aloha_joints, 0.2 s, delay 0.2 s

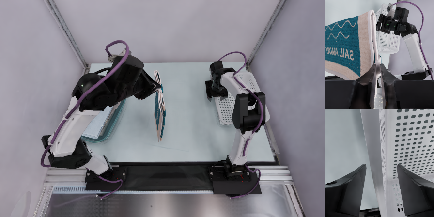R joints 7 114 91 -52 10 5, 405 -283 83, 28 -14 -95, 0 -99 15, 56. L joints -55 89 129 -78 -20 -72, 220 41 443, 72 -41 -56, 14 -70 70, 9. Camera -172 10 943, 51 1 -86, 0 -100 -2
[-0.957, 1.546, 2.259, -1.364, -0.349, -1.252, 0.10, 0.113, 1.992, 1.585, -0.907, 0.173, 0.081, 0.63]

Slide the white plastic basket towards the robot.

[-1.197, 1.759, 2.342, -1.075, -0.491, -1.377, 0.00, 0.131, 1.935, 1.653, -1.026, 0.189, 0.085, 0.63]
